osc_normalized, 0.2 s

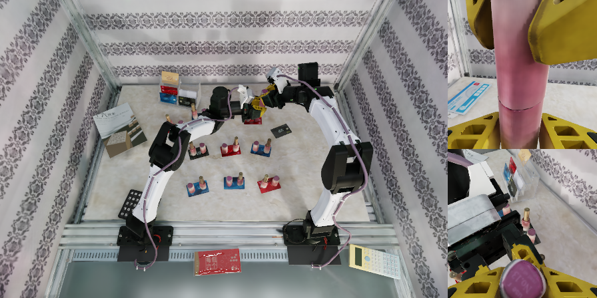R 458 -139 254, 46 73 -50, 85 -52 1, 23. L 458 -143 188, 8 -100 -1, -100 -8 1, 25. Camera -174 0 957, 50 1 -87, 0 -100 -2

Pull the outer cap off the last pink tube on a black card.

[-0.005, 0.007, 0.062, 0.011, -0.034, 0.011, 1.00, -0.001, 0.003, -0.049, 0.019, 0.036, -0.002, 1.00]
